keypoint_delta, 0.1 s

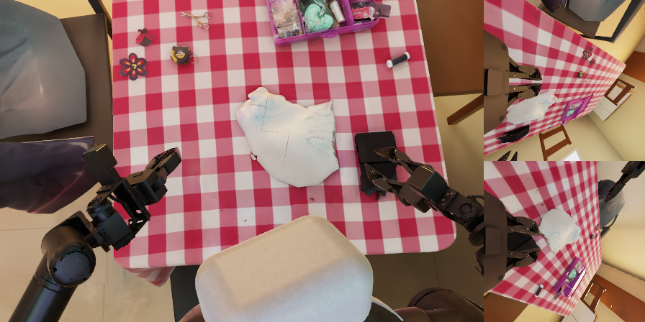R 298 969 215, -50 64 58, 58 -25 78, 32. L -154 966 233, 34 62 70, 84 -54 7, 5. Camera 1093, 0 98 21, 100 0 0

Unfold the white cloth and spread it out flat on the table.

R530513478498506485475499485 L454491479498494506491499504
